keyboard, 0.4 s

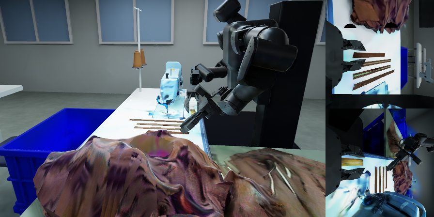R 174 418 1204, -8 57 -82, -100 0 10, 45. L 96 419 954, -70 71 8, 11 0 99, 36. Camera 446, 0 32 95, 100 0 0

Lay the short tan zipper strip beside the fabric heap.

R> d1 r31 w6 z16 L> d2 r24 w5 e2 z17
